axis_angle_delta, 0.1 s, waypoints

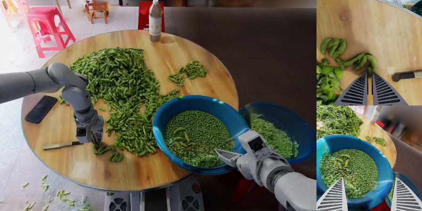R 363 -259 231, 76 2 -65, 34 -86 37, 119. L 496 259 15, 0 0 -100, -1 100 0, 10. Camera 37 20 825, 63 -4 -77, -3 -100 3

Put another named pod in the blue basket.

left position: 0.2 0.0 2.7; rotation: 0.71 0.69 0.10 0.2; gripper: 0.9
